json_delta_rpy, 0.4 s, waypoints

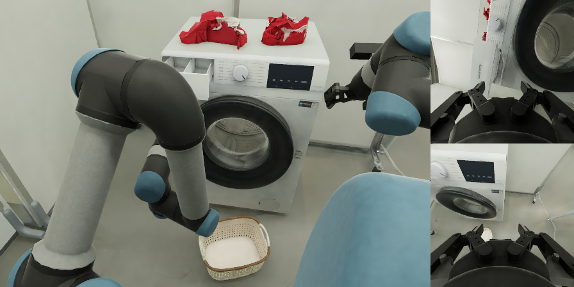R 525 -225 849, 57 4 -82, 8 -100 0, 85. L 578 270 714, 100 2 9, 9 -22 -97, 85. Camera -126 26 1218, 76 12 -64, 15 -99 0

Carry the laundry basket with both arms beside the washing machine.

{"right": {"position": {"x": 0.0, "y": 0.0, "z": -0.2}, "rotation": {"roll": 0.0, "pitch": 0.1, "yaw": 0.0}}, "left": {"position": {"x": -33.2, "y": -29.4, "z": -137.3}, "rotation": {"roll": -26.0, "pitch": 21.1, "yaw": 5.3}}}
